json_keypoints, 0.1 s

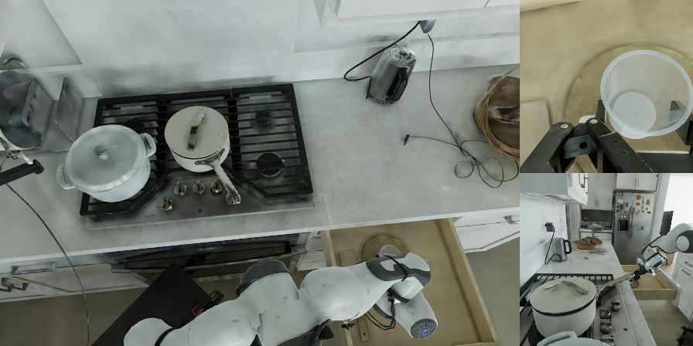R 684 -311 -134, 59 37 -72, 51 -86 -3, 62. Camera 195 -135 1050, 35 29 -89, 64 -77 0
{"arm": {"points": [613.7, -354.7, -47.9, 663.5, -275.5, -133.4, 704.9, -345.9, -135.5]}}

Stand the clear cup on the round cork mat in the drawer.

{"arm": {"points": [622.0, -358.6, -64.2, 673.9, -280.4, -149.4, 715.3, -350.7, -149.6]}}
